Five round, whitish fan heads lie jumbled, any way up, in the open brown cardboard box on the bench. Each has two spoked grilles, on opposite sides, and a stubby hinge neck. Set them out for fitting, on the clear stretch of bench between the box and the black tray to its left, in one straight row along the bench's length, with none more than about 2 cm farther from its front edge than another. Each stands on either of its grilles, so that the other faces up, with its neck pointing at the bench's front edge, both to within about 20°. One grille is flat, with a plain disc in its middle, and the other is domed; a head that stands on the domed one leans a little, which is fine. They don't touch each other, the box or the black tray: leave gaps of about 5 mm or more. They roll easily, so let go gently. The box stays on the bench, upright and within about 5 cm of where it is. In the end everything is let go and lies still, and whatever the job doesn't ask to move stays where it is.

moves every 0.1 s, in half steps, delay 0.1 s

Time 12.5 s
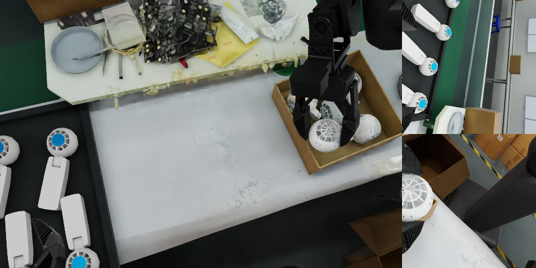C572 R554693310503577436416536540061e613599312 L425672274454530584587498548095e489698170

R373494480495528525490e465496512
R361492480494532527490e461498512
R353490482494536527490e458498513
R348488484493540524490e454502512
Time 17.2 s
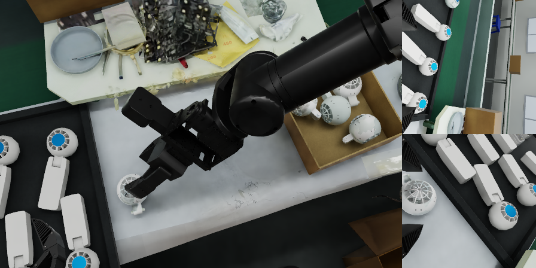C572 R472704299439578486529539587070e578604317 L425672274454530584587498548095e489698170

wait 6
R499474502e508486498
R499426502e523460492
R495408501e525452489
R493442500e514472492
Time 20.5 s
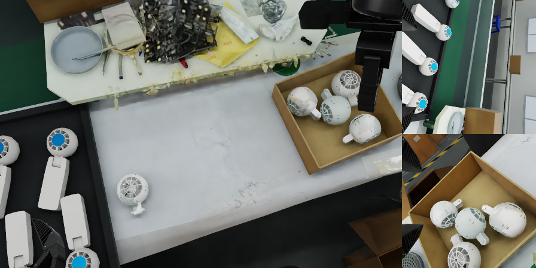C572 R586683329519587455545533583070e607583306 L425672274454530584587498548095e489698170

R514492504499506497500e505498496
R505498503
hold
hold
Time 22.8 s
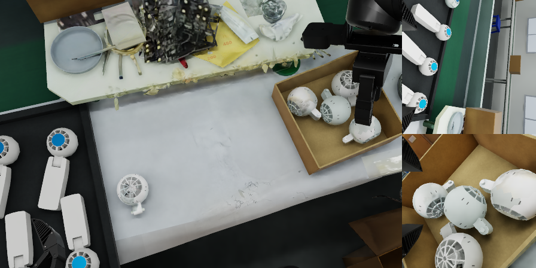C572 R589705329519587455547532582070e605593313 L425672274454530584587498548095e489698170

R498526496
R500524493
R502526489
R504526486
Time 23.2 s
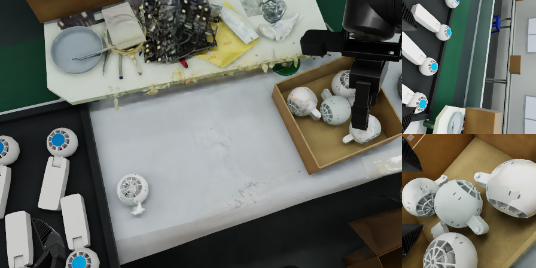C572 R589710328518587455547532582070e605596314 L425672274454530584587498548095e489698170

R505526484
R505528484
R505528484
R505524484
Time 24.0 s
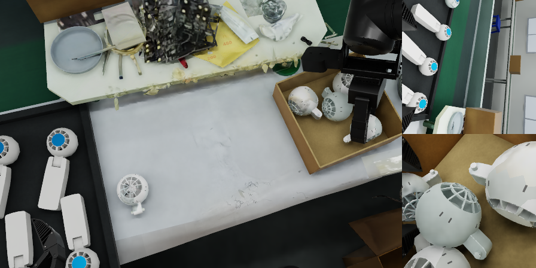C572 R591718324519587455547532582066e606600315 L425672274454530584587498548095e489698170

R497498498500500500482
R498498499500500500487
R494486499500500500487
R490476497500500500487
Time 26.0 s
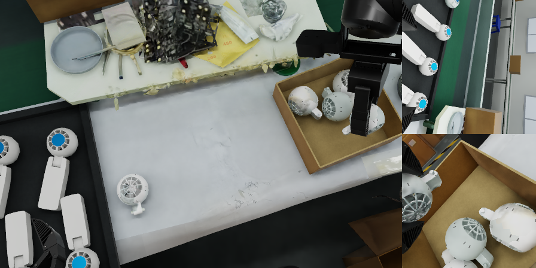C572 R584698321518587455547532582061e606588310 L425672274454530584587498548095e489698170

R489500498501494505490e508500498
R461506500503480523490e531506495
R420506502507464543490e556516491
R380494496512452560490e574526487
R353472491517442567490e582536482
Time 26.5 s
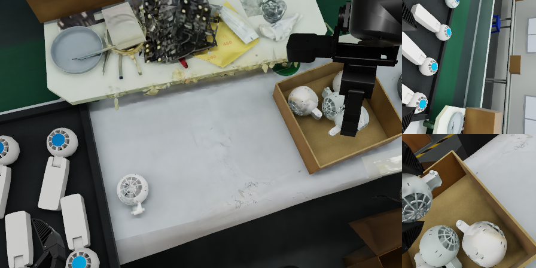C572 R570699322504593463517536592061e614591308 L425672274454530584587498548095e489698170

R346446483522438570490e578544480
R359426476525442565490e570544478
R389424473523454552490e554540483
R430446481516470532490e532526488
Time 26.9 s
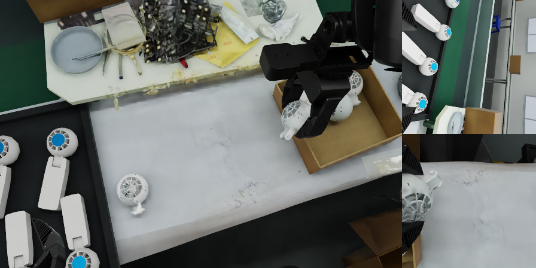C572 R542687319475593475467516593061e627598305 L425672274454530584587498548095e489698170

R471476490506488513490e512510495
R493494496
hold
hold
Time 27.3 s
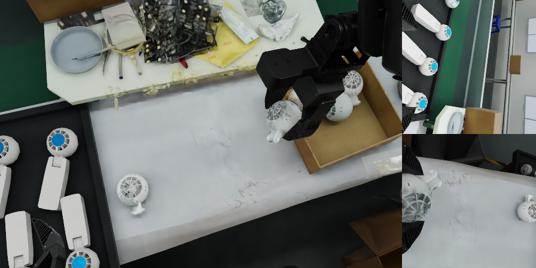C572 R539684318471592476462512592061e630601304 L425672274454530584587498548095e489698170

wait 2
R496500502501498503490e500502500
R485504510503496506490e495504504
R469512517506492510490e490506510
R456518523508488514490e481510517
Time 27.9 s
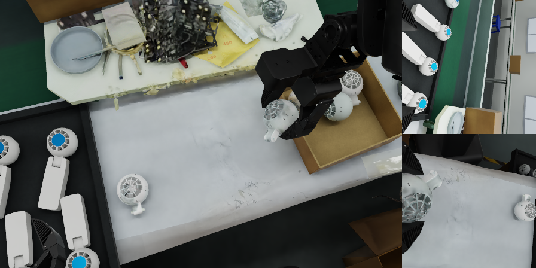C572 R536684319467592477458508590061e629602305 L425672274454530584587498548095e489698170

R447522525509484517490e477512519
R439528522510480519490e473518523
R433532517509476524490e470524524
R432536507508474526490e469530526
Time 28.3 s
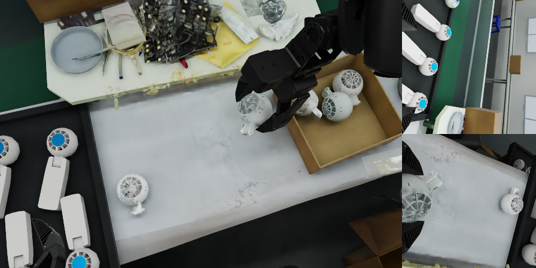C572 R523689324456587478445493583061e624605309 L425672274454530584587498548095e489698170

R434540494506474526490e467536525
R438542480505472528490e467540525
R445544468503470527490e469546521
R454546455498470527490e470550520
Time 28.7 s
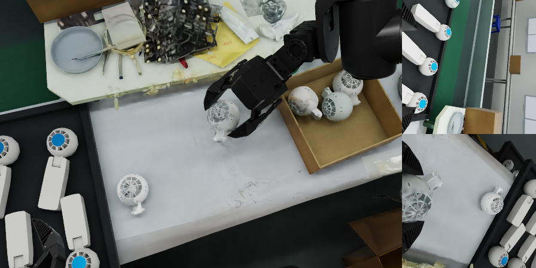C572 R509696321444578472432477570061e619613313 L425672274454530584587498548095e489698170

R465542445497472526490e472552516
R477540440493474524490e478552510
R485534438492474521490e482550508
R494532443493478519490e485546505
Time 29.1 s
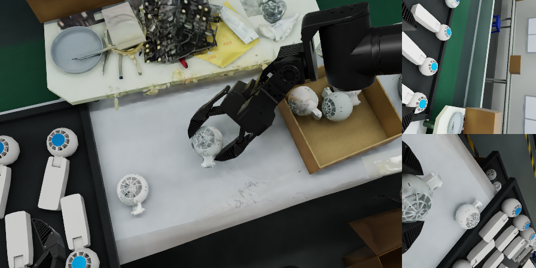C572 R504703309438566458424466556061e614622316 L425672274454530584587498548095e489698170

R498524448493484517490e489538503
R502518460494488510490e493528500
R502510476496492507490e495516501
R498502492e497506501
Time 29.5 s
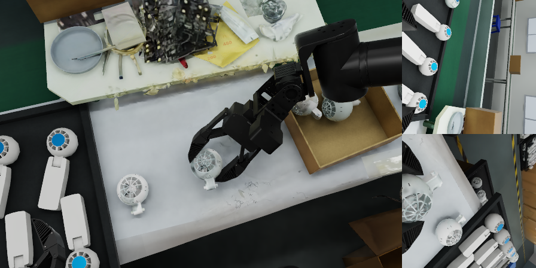C572 R504707300437559449423461550061e612628316 L425672274454530584587498548095e489698170

hold
hold
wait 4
R501512498
R500524500
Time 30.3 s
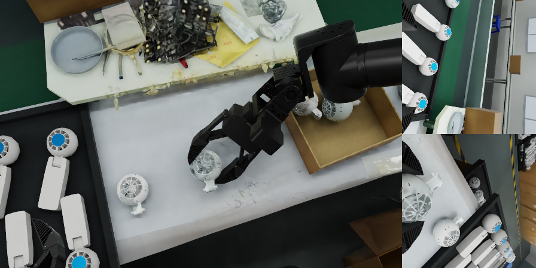C572 R504707300437558449423460550061e611630316 L425672274454530584587498548095e489698170

R502532501
R502532501
R503534499
R503522499
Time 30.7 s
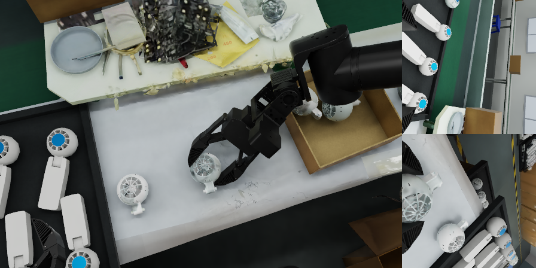C572 R503713300437558449423460550061e609632317 L425672274454530584587498548095e489698170

R503514499
R500510500
R500508500501500498514
R502504501501502498510
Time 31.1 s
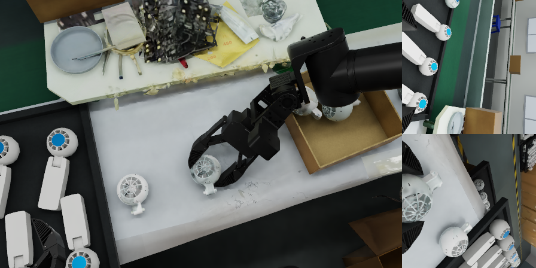C572 R504715300437559449423460550062e608633317 L425672274454530584587498548095e489698170

R502500501500502500507
R504498500
R510490503
R516480505
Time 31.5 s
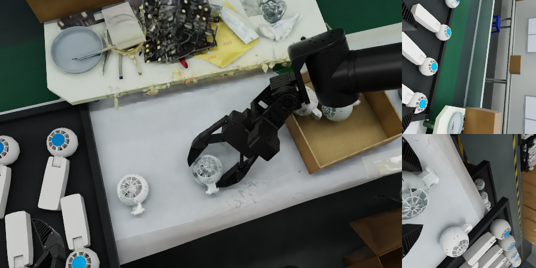C572 R505714301437559449423460550070e610632316 L425672274454530584587498548095e489698170

R518474506
R518476506
R518476506
R517476507
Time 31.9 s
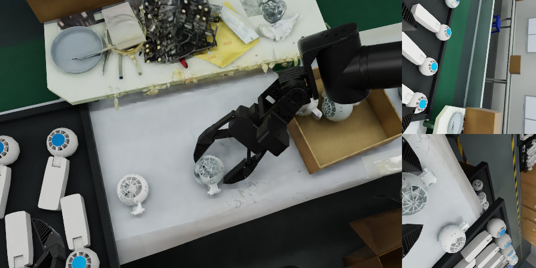C572 R508709301437559449423460550070e614630315 L425672274454530584587498548095e489698170

R515476506
R513480505
R512482503
R512484503
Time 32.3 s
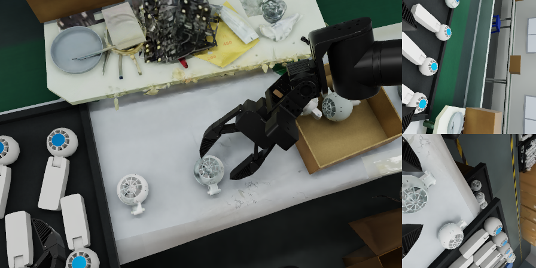C572 R511705302437559449423460550070e618628314 L425672274454530584587498548095e489698170

R508490502
R503498502
hold
hold
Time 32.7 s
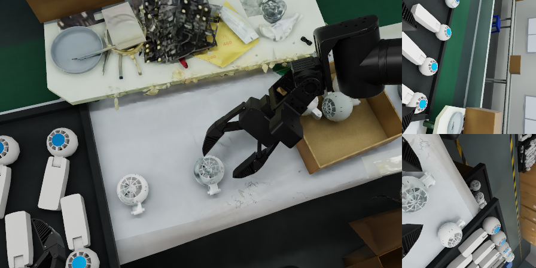C572 R511704303437559450423460550070e619627314 L425672274454530584587498548095e489698170

R496498502e499498502
R484490512497508501500e497494501
R468480523496518502500e496490502
R453472533498526503500e499484502
R446464541497532505500e496478502
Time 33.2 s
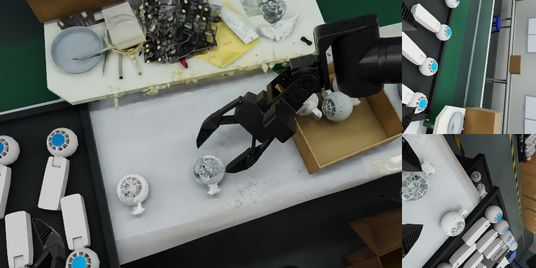C572 R505700308430557457431460560070e618625314 L425672274454530584587498548095e489698170

R443458550495538504500e496474502
R450462559496544500500e496470502
R457466563497546498500e497466501
R473474563499548495500e497462501
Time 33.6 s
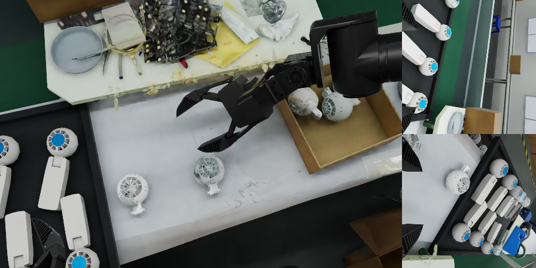C572 R494693321419555480454462580070e618620314 L425672274454530584587498548095e489698170

R492484562502550489500e499460497
R514494556503548483500e500458496
R536504551505546480500e501456494
R559510541508544474500e503456490
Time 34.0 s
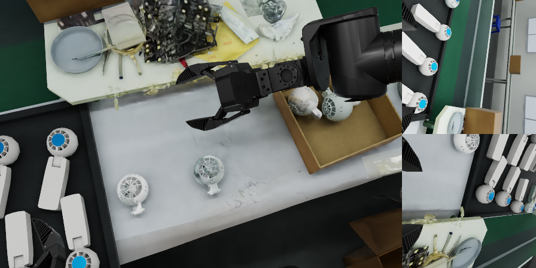C572 R496692334423563511483464592070e618612313 L425672274454530584587498548095e489698170

R582516529511540469500e506456490
R597514517514536464500e507458488
R613512508516530461500e508460486
R619504497516522461500e509460484
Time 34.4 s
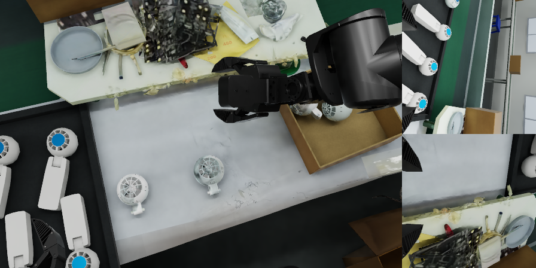C572 R517695340448578536499458591070e619604311 L425672274454530584587498548095e489698170

R627500492517518459500e512464484
R623492488519512460500e510468483
R613484484517508463500e512470484
R603480486515504467500e512474484
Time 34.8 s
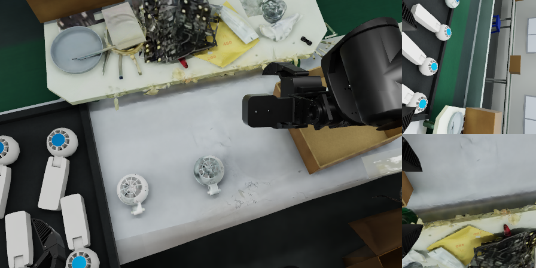C572 R542695338476584550495448585070e621597308 L425672274454530584587498548095e489698170

R588478488514500471500e511478485
R571480488511498476500e509484489
R552484491508498482500e505488491
R529490494504500489500e502494497
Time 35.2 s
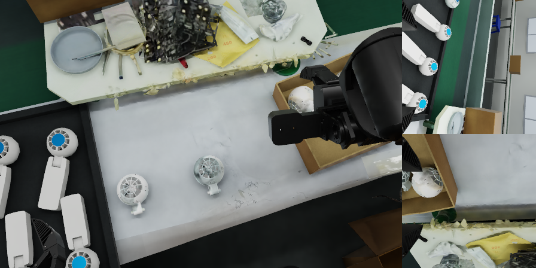C572 R557691336491582556486443581070e623594306 L425672274454530584587498548095e489698170

R511496497e501496498
hold
hold
hold
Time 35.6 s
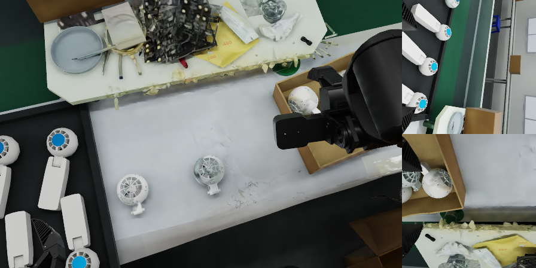C572 R559690335493582557485443581070e623593306 L425672274454530584587498548095e489698170

hold
R501512503
R501524503
R502532501
R502532501
R501532503
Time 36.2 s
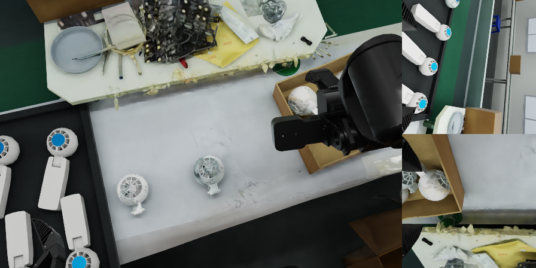C572 R558695336492582557484443580070e621595307 L425672274454530584587498548095e489698170

R502528504
R503528502
R501530503
R502534501
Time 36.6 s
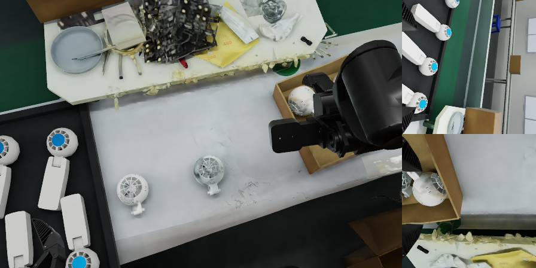C572 R558701336492582557484443580070e619597309 L425672274454530584587498548095e489698170

R502532504
R503532502
R502528501
R500528507
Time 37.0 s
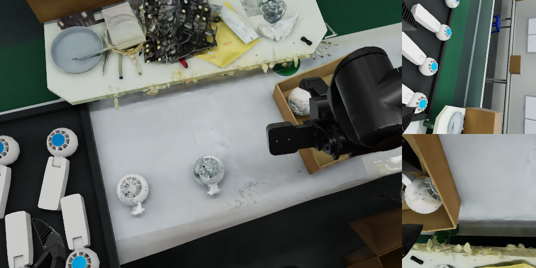C572 R558707337492582557484443580070e616599311 L425672274454530584587498548095e489698170

R501526514
R500526516
R500526516
R500528516
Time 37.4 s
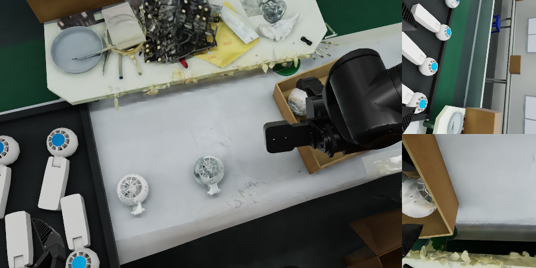C572 R558711340492582557484443580070e614601313 L425672274454530584587498548095e489698170

R498526515
R499522513
R498516511
R499512506
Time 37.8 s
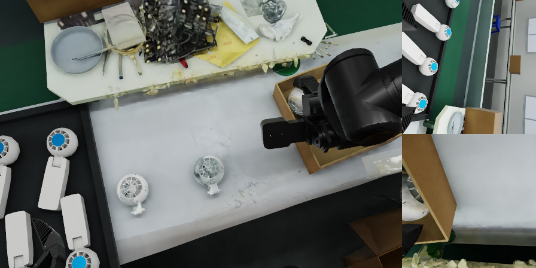C572 R558716343493582557484443580070e612603314 L425672274454530584587498548095e489698170

R498508503500500500478
R499502502500500500478
R499498502499500502483
R500496500499500502489
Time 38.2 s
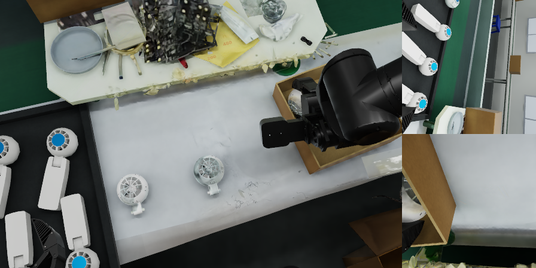C572 R557716343492582557484443581060e612603314 L425672274454530584587498548095e489698170

R498486499500500500489
R498476496500500500489
R494470499
R494470499
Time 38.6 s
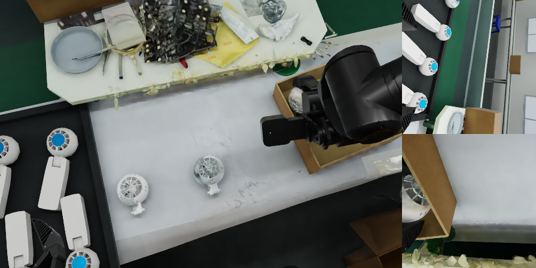C572 R557712343493582557484443581060e613601313 L425672274454530584587498548095e489698170

R494470499
R494470499
R494478499
R496478500
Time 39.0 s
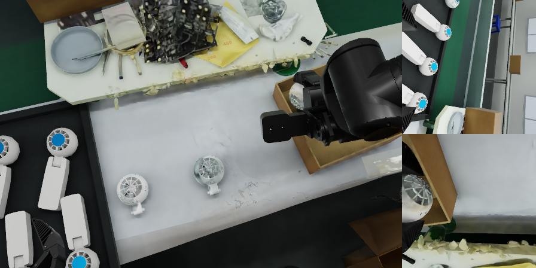C572 R556707343492582557485443581060e615599312 L425672274454530584587498548095e489698170

R497474498
R494468499
R492470498
R494470499
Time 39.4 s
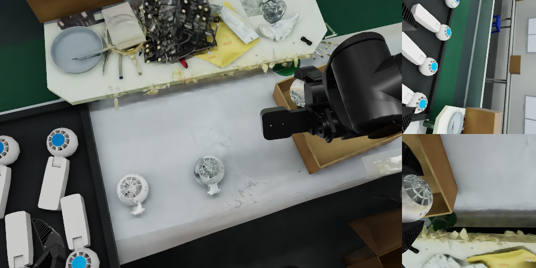C572 R556702343493582557485443581060e616596310 L425672274454530584587498548095e489698170

R494470499
R494478499
R494478499
R497474498
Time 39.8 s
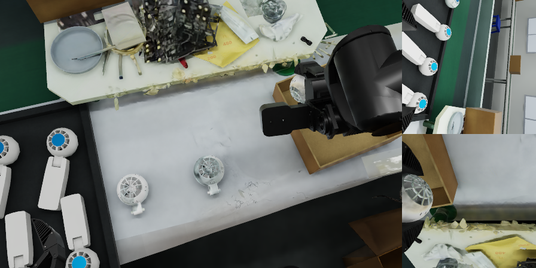C572 R555697342493582556485443581060e617594309 L425672274454530584587498548095e489698170

R494468499
R494468499
R494468499
R493468500
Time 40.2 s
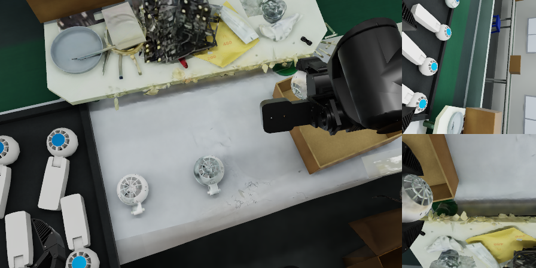C572 R554691342492582556485443581060e618591307 L425672274454530584587498548095e489698170

R496478500
R496478500
R495474497
R493468500
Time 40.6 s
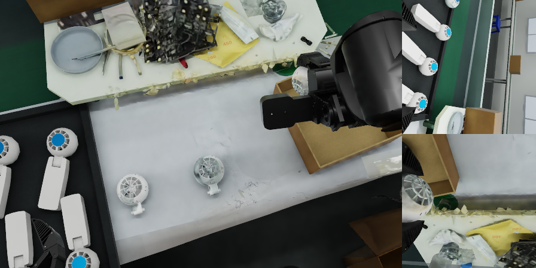C572 R553686342493582556485443581060e618589306 L425672274454530584587498548095e489698170

R493468500
R494470499
R494468499
R496478500
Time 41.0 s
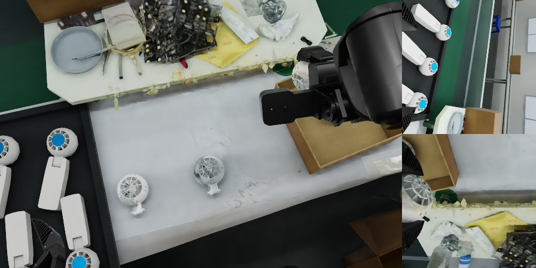C572 R553680341492582556485443581060e619586304 L425672274454530584587498548095e489698170

R496488502
hold
hold
hold
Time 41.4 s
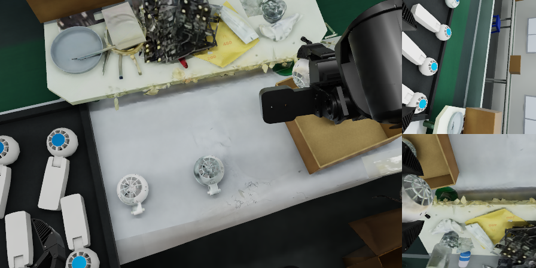C572 R552679342492582557485443581060e620587304 L425672274454530584587498548095e489698170

R497504498499500502490e503504502
R490522490492502509490e514520504
R482546476484504521490e532544509
R475568460474508529490e546568508
R465580445467510537490e554586506
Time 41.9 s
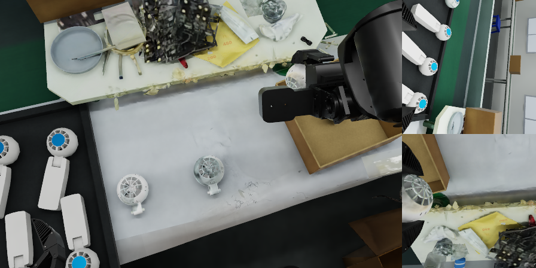C572 R547688337480586547497452588060e626597304 L425672274454530584587498548095e489698170

R455582435463512544490e562602497
R449578424460514549490e569616484
R444566421460518553490e570624467
R441548422461522556490e567626451
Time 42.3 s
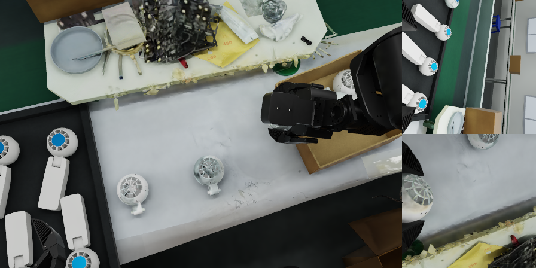C572 R537700325456585530517475595060e637616300 L425672274454530584587498548095e489698170

R444530426462524559490e564624433
R451510437465526556490e558618416
R454494448468526555490e546610409
R462480462474526552490e535594403
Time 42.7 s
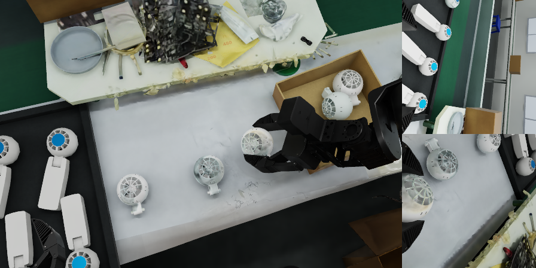C572 R525702313428566522537509592060e649638286 L425672274454530584587498548095e489698170

R476476474477528547490e526578402
R483472481483526541490e518562409
R493474489488522532490e511548421
R498480492490516525490e507532440
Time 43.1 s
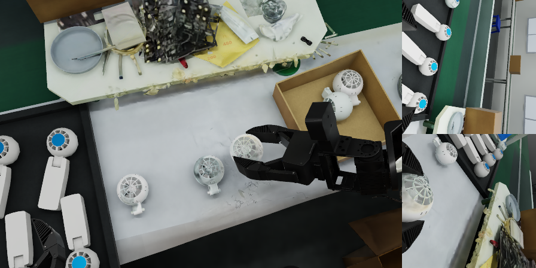C572 R522696311416545530547532582060e653652269 L425672274454530584587498548095e489698170

R500486496494510515490e503518463
R500496496497504505490e500508484
R499498497
hold
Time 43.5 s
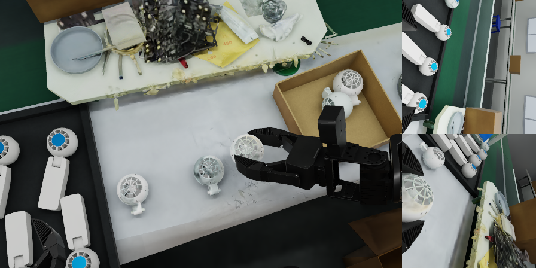C572 R522695310415541533548537580060e654655263 L425672274454530584587498548095e489698170

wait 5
R500512500
R500524500
R502532501
R502530501
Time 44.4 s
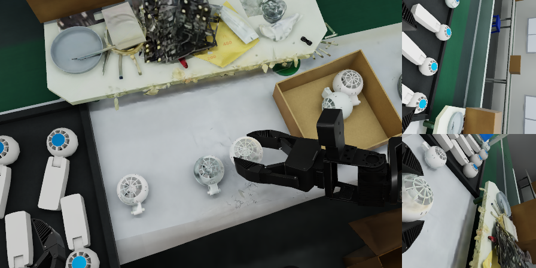C572 R522698310415541532548537580060e653657262 L425672274454530584587498548095e489698170

R501530503
R501532503
R501524503
R502524501
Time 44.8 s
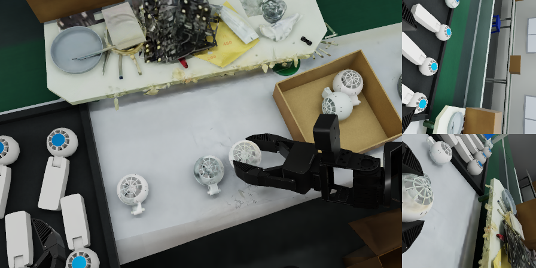C572 R522704310415541532548537580060e652659261 L425672274454530584587498548095e489698170

R501526503
R502532501
R501532503
R501532503
